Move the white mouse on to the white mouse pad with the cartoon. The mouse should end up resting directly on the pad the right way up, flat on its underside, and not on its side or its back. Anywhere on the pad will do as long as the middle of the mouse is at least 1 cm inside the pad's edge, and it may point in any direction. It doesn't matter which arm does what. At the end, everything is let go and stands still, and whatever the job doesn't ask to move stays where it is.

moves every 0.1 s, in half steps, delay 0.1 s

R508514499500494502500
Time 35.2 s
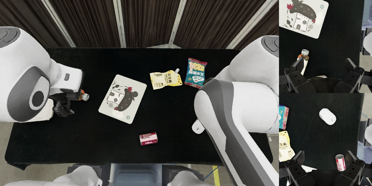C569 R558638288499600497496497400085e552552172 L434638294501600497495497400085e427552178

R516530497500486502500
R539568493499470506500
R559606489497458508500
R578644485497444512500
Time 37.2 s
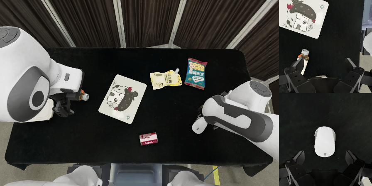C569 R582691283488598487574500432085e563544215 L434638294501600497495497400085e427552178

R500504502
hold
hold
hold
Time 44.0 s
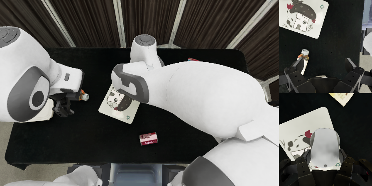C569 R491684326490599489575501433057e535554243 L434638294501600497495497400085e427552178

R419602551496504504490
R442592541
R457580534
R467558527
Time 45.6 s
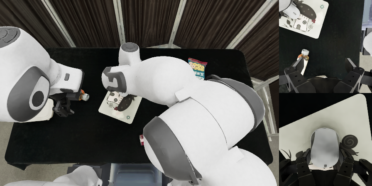C569 R478705333488598487573500432057e524569259 L434638294501600497495497400085e427552178

hold
hold
hold
R502498498500500500528
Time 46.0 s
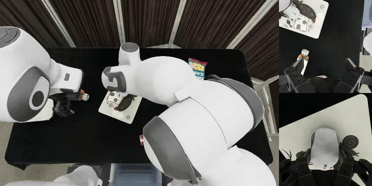C569 R477706334488598487573500432057e524569260 L434638294501600497495497400085e427552178

R502498498500500500528
R502500498500500500528
R502504498500500500521
R504494498500500500512
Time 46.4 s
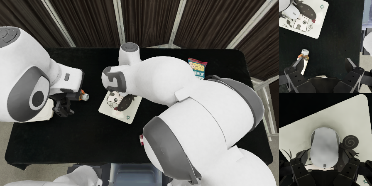C569 R477706334488598487574500432082e524569260 L434638294501600497495497400085e427552178

R504486500
R508460503
R512436505
R515404507
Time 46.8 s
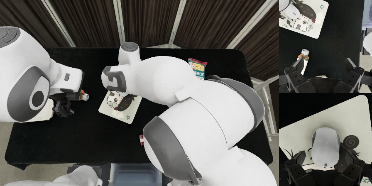C569 R477704334488598488574501432085e525568259 L434638294501600497495497400085e427552178

R524382506
R526392502
R528412498496500496500
R527448494497500494500
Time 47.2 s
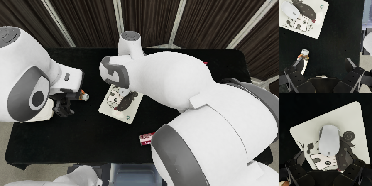C569 R477690337485598489573504432085e528564255 L434638294501600497495497400085e427552178

R525478490495500492500
R525494490495500492500
R523500490495500492500
R523500492497500492500
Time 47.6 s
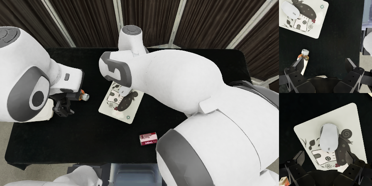C569 R477685337485598489574504432085e529561252 L434638294501600497495497400085e427552178

R523500492497500492500
R519498494497502494500
R512498495
R506496497
